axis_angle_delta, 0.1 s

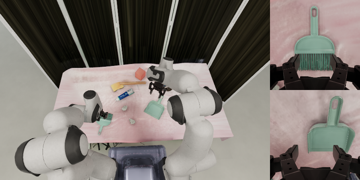R 511 -138 128, -29 18 -94, -54 -84 1, 62. L 338 283 115, 0 1 -100, 23 97 1, 56. Camera -99 28 1200, 52 0 -85, -1 -100 0

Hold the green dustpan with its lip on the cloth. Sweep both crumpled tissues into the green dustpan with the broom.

right position: 0.5 -3.3 -1.1; rotation: -0.87 -0.47 0.16 0.1
left position: -3.5 0.7 -1.2; rotation: -0.57 0.42 0.70 0.4; gripper: 5.6
